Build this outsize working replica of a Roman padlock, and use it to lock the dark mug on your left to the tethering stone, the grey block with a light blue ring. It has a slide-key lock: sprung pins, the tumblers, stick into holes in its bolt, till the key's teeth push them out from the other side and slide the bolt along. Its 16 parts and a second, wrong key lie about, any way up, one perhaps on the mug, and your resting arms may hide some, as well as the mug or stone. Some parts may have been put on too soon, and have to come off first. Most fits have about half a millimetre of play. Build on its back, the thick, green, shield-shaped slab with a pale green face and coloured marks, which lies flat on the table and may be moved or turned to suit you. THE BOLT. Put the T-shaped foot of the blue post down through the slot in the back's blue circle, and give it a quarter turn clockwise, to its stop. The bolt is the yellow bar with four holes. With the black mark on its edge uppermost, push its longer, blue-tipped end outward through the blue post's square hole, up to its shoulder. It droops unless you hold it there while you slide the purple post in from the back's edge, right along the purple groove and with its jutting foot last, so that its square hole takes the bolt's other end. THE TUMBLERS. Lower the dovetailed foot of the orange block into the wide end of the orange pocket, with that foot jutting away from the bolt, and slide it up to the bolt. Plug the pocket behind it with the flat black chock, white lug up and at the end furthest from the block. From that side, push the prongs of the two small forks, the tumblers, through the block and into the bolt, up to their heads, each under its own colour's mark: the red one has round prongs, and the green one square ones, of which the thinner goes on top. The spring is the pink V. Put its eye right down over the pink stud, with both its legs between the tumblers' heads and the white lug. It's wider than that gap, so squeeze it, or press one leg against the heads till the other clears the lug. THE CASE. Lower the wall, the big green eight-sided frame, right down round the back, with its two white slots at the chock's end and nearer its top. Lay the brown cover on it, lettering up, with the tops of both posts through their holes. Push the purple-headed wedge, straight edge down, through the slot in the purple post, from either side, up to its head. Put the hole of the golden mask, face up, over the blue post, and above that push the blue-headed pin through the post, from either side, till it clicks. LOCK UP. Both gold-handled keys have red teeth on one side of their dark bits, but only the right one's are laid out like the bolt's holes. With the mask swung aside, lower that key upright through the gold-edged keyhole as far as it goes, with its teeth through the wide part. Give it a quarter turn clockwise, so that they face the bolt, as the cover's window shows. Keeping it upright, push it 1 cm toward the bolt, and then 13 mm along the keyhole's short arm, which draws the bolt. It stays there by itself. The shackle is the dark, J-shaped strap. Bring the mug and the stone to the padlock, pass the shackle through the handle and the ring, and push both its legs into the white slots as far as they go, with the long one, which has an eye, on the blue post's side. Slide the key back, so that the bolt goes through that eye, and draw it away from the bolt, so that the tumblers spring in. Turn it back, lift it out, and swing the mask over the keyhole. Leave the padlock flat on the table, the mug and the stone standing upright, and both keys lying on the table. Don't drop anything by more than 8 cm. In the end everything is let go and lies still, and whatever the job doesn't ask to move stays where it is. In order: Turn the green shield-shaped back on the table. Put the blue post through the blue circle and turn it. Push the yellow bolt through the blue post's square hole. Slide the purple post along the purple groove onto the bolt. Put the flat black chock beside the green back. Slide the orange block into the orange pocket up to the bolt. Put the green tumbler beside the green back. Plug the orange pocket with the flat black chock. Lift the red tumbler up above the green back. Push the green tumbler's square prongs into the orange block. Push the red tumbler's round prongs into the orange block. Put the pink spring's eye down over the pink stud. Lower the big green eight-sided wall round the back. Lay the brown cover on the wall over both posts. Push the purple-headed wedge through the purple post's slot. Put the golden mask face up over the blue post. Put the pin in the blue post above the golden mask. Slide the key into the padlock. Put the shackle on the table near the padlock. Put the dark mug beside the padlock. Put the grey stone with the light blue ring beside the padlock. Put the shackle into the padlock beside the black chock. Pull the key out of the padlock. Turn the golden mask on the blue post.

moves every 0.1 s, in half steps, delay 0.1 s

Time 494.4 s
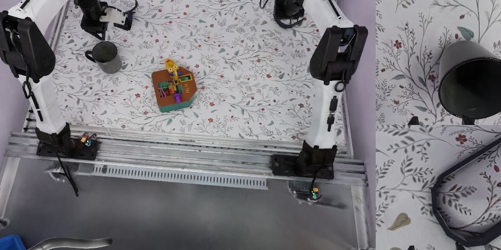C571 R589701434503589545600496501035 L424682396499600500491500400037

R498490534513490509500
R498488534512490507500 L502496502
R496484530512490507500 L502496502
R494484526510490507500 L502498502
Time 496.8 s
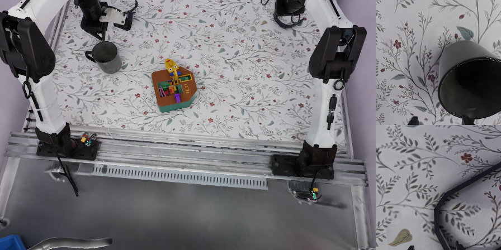C571 R589702439497587549600500506035 L425683396499600500491500400037

R499534518 L498546498
R499530524 L498544500
R498522526506496500500 L500534504
R499512522506498500500 L500522506
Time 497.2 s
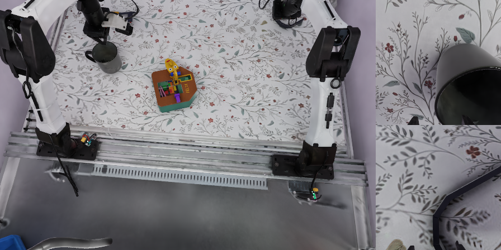C571 R589708441497588548600500506035 L424689396499600499491499400037

R499500516506498500500 L500522504
R499492512 L498522500
R499488510 L498526498
R498488508 L500526496
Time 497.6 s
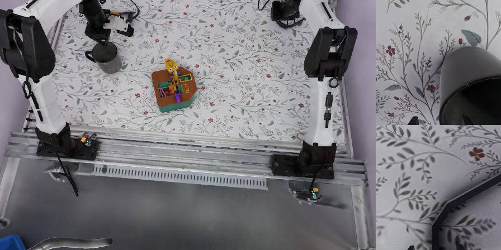C571 R589709442497587548600500506035 L425692396499600500491500400037

R498490506 L502524498
R498490504 L502526498
R498492502 L502520498
R498494500 L502516498
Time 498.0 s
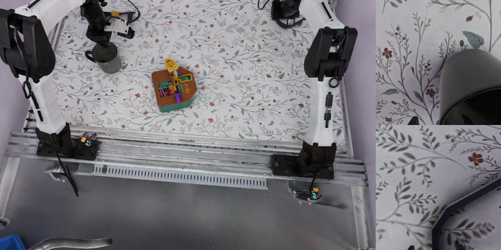C571 R589709443497587550600499507035 L425694396500600501491501400037

R498494500 L502512496
R498494500 L502512494
R498494500 L500512492
R498494500 L500512492
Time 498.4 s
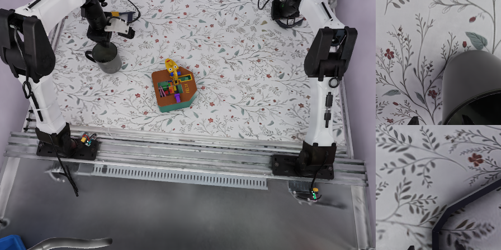C571 R589709443497587550600499507035 L425694397500600501491501400037

R500494500 L500508494
R500494500
R498494500
R500494500
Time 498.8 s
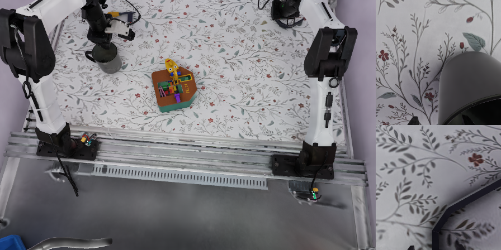C571 R589709443497587550600499507035 L425695396500600500491500400037

R500494500
R500494500
R500494500
R500494500
R500496500
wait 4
R500504502 L498506500
R500508506 L494512502
R498514508 L494512502
R498526508 L496508504
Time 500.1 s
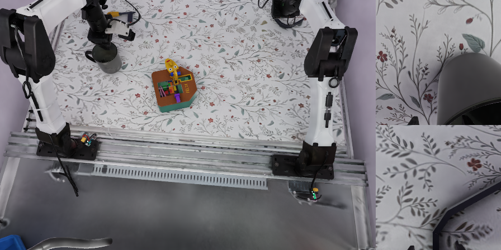C571 R589706445497585552600499507035 L425696396500600499492499400037

R500540502494500500500 L496504506
R496554498490498501500 L496502504
R494568496488498499500 L496502504
R494574494488498499500 L496502504
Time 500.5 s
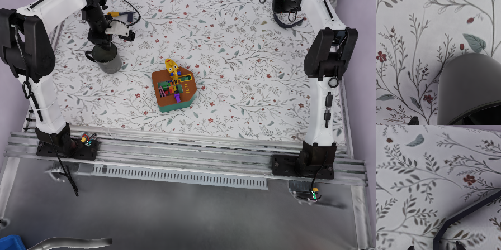C571 R588703447496583555600500507035 L425697396500600500492500400037

R495570490486500499500 L496502504
R495562488488500499500
R495556488488500499500
R495556488490500499500
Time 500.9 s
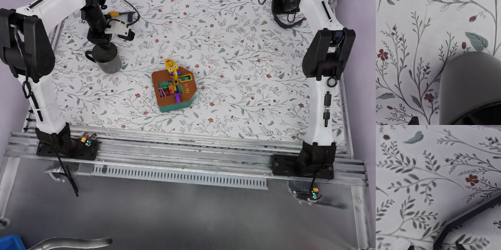C571 R588705447496584554600499507035 L424697396500600500492500400037

R495556488490500499500
R497552488490500499500
R499544490492500498500
R502530492494500500500
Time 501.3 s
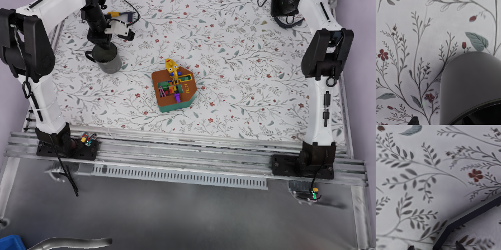C571 R588710446497586551600500507035 L424697396500600500492500400037

R502514496
hold
hold
hold
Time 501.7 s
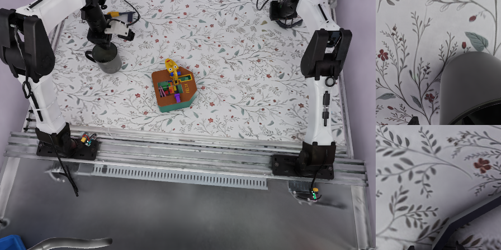C571 R588712446497587550600500507035 L424697396500600500492500400037

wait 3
R498498500500500500465 L502502500500498500463
R498498500500500500465 L500502500500498500463
R498498500500500500479 L500500500500498500478
R500498500500500500493 L500500500500500500495
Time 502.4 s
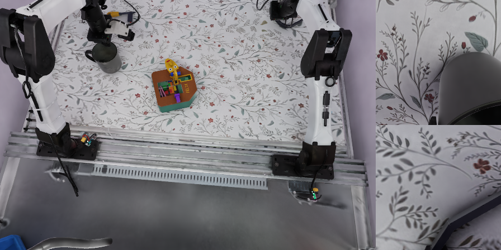C571 R588712446497586550600500507008 L424697396500600500492500400006

R500498500500500500493 L500502500500500500495
R500498500500500500493 L500500500500500500495
R498484494 L504484498
R497468486 L508468496
R488444475 L510446493500496500495
R480422461 L512426493502490500495
R457414450500504500493 L511422487502474500495
R433408448504508500493 L513432475500462500495
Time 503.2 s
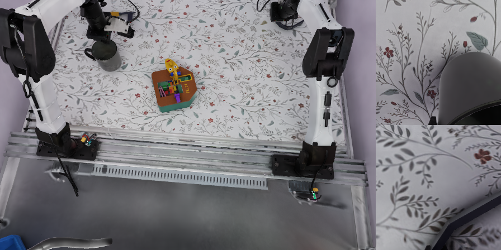C571 R588712441497588547600500508007 L425692398501600501496501400006

R436412464508508500493 L512448471498466500495
R428416470512512499493 L512450469500462500495
R432424476514516501493 L514448473504460500495
R455436481514516499493 L513448479506464498495
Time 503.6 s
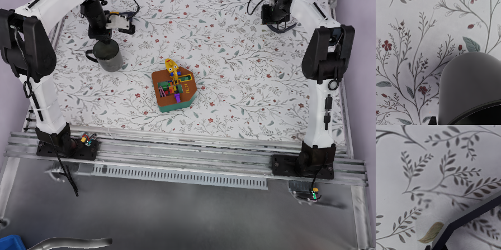C571 R576708433496590544600500507007 L426692395499600497513498401006

R449436481514518499493 L513446475508462498495
R439432484518518499493 L512444471508458498495
R451432487518518499493 L508444471508464498495
R441430481518516501493 L510448469506460498495
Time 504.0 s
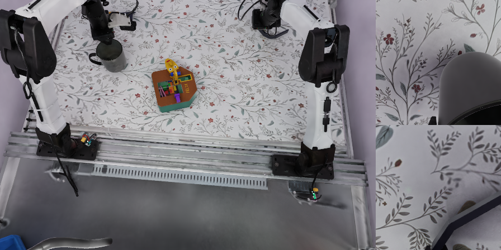C571 R566709427499590543600499503007 L427690393500600499530499405006

R437430482518518501493 L510454467506458498495
R453432487518518501493 L508458469504462500495
R445434483516518501493 L510458467504460500495
R439436478516520501493 L512456471506458498495
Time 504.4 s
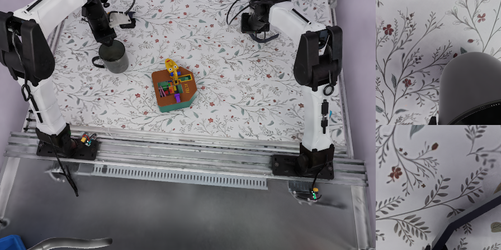C571 R557708423500590544600499500007 L428690391499600498546498411006

R453438483516518499493 L508456471508464498495
R444440475514518499493 L508456469508460498495
R442440469514518499493 L510456471508458498495
R459440476512520499493 L511456479510464497495
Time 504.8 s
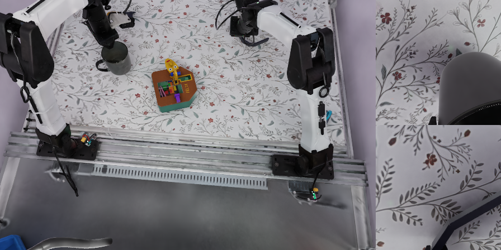C571 R547707419502589545600499496007 L429689388499600497561498421006

R450440469512520499493 L511460477508460498495
R446440465510520499493 L511460475508458498495
R458438474512518499493 L509460477510462497495
R448438473512518499493 L513460477510460497495
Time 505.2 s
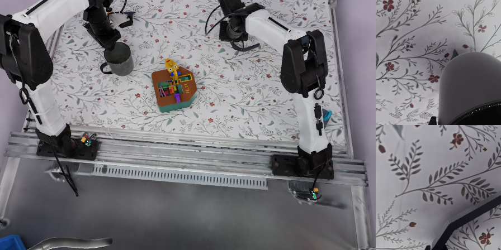C571 R537708413505589544600499492007 L430689386499600496574498433006

R442436475514520499493 L515458477510454497495
R438438476514522499493 L515460475510448497495
R436450470512520499493 L514462473510444497495
R444472467508518498493 L514462471510442497495
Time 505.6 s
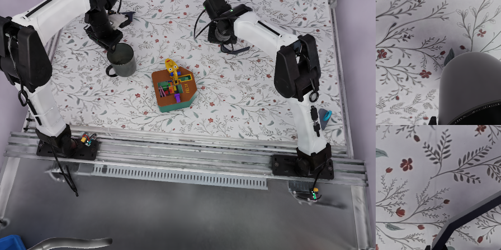C571 R526701408504588548599502488007 L431689383498600496586499450006

R458492466504520494493 L515462475512442497495
R470502472502518494493 L515462475512442497495
R475500475504518494493 L515464475512442497495
R479498477506516494493 L517466477512440495495
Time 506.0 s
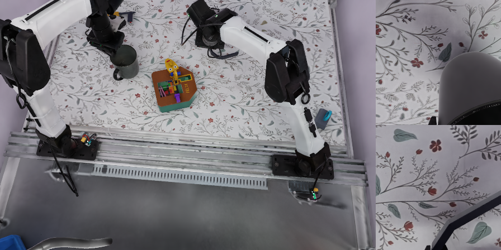C571 R517704403506588547599501484007 L433689379498600495596501473006

R479496483508514494493 L519466479512440495495
R483500487508512494493 L519468479514440495495
R489504489508510494493 L521470479514440495495
R494504492508510494493 L525478480514444495495
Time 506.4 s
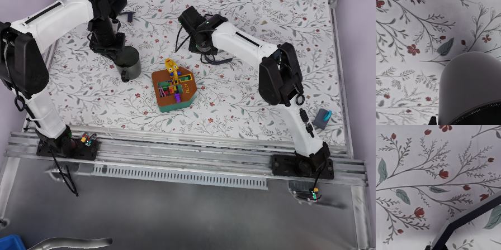C571 R513707399508588546598501482007 L435690375497600495600503503006

R498502496508508496493 L529482482512448495495
R500500498508508496493 L523480491514462495495
R500502500508506496493 L522482497514474495495
R502506498508506494493 L520482501514484495495
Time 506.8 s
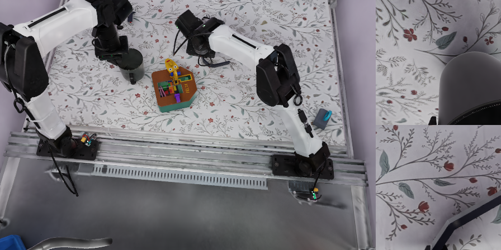C571 R511708399507588547598502481007 L437691373497600495598504519006

R502508496506506494493 L518484503512492495495
R504510496506506492493 L518482503512496495495
R506506498506506494493 L516486503512498495495
R508500500506506494493 L516490503510498495495
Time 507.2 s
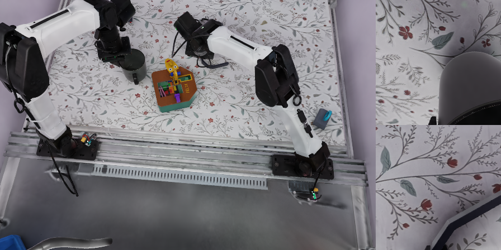C571 R511709398508588546598502481007 L439692373498600497598503522006

R508496502508506494493 L518492501510498495495
R508494502508506494493 L516488503510498495495
R508494502508506494493 L514486503510498495495
R506494500506506494493 L510482503508500498495
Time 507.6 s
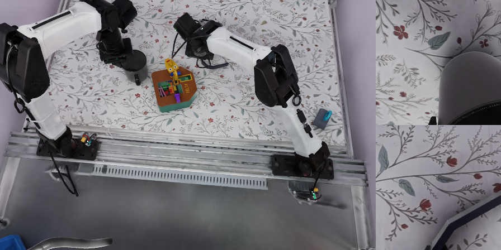C571 R511710398509588547598501480007 L440694372498600498597502522006

R506494500504504496493 L508482504508500498495
R504496502 L508482504508500498495
R504498502 L508482504508500498495
R504498500 L508482504508500498495
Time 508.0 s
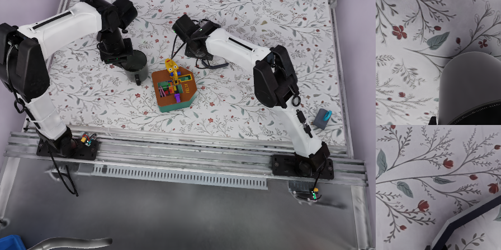C571 R511709398511586549598500478007 L441694372498600498597502522006

L504482504508500498495
L502482506506500498495
L500482506506498498495
L500486506
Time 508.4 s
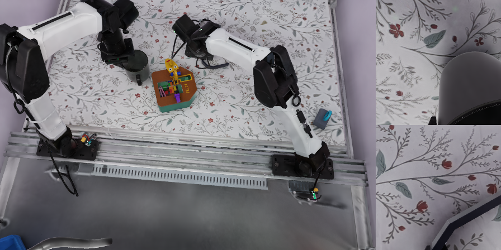C571 R512709398512586549598499478007 L441693372499600499597501522006

L500492504
L500496504
L500498504
L500498504
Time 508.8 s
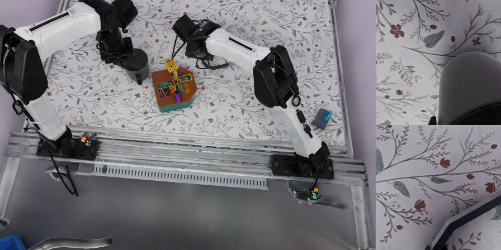C571 R512709398512587549598499478007 L441692372500600500597500523006

R498498502 L500498504
R498498502 L500498504
R496498502 L500498504
R496498502
R496498500
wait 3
R498504500 L504504498
R496508498 L506506498
R496512498 L510512497
R494516498 L512518495
R496520496 L514522495
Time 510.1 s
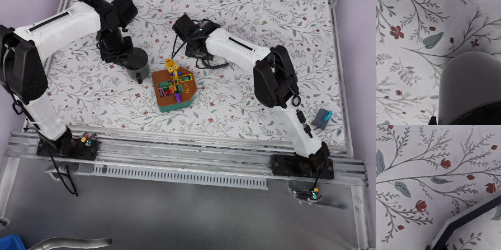C571 R512709398512586549598499478007 L442691373500600501597500523006

R494524496 L516528495
R494520496 L510528495
R496522496 L506532496
R496524494 L502536494
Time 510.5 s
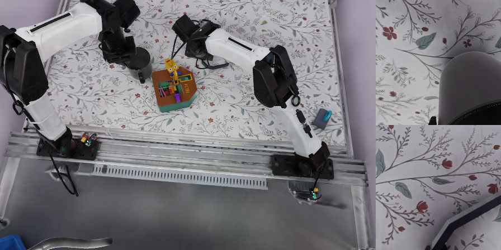C571 R511710398512586549598499478007 L444691373501600503597498523006

R496524494 L502542492494500502495
R498524492 L499546490492500502495
R498524492 L497544488492502504495
R500522492 L497542486492502504495
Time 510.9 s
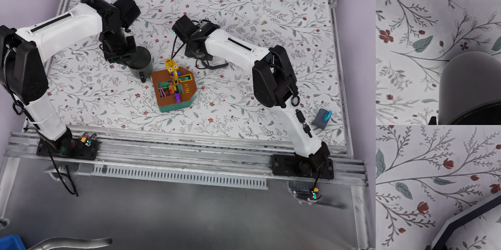C571 R511710399511586549598500478007 L444692374502600504597497523006

R500522492 L497538488492502504495
R499522490 L497538486492502504495
R499522490 L497536486490502505495
R499520490 L497536486490502505495
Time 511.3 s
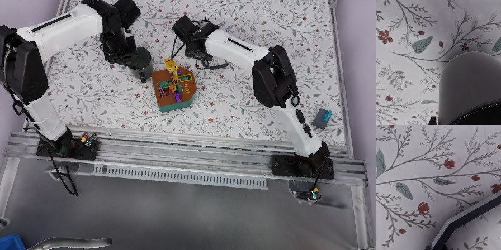C571 R511711398512586549598499478007 L444693374502600504597497523006

R498512494 L497532486490502505495
R496506498 L497522490494500502495
L500508494
hold
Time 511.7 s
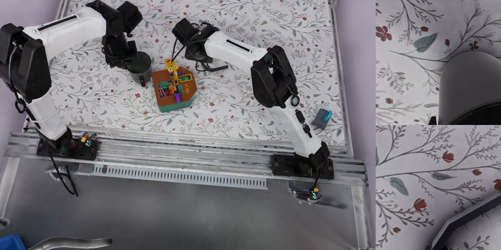C571 R511713398512586549598499478007 L444697373500600501597500523006

hold
R500500500 L498500500
L496498504
R500500500500500500522 L496498502500498500527
R500500500500500500522 L496498502500498500527
R500500500500500500519 L496498502500498500523
L492498498
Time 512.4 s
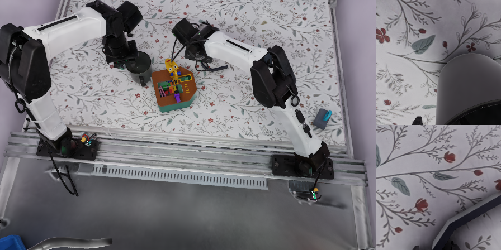C571 R511713398511586549598500478028 L444697373501600502597499523032

L492498496
L492500496
L494500494
L494500494
L496500494
L496500496
L498498496
L498500498
hold
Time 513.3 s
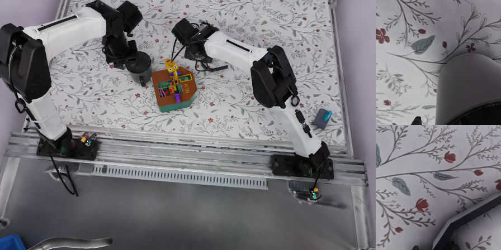C571 R511713398511586549598500478028 L444697373500600502597499523032

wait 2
R508482502
R514462503
R528438500
R540412496500502500500
